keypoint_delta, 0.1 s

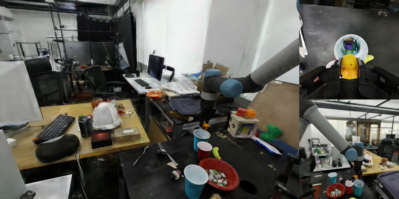R 316 426 713, 1 100 0, 90 -1 43, 26. Camera 619, 1 37 93, 100 -2 0

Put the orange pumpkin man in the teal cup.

R504504502524500510477500487
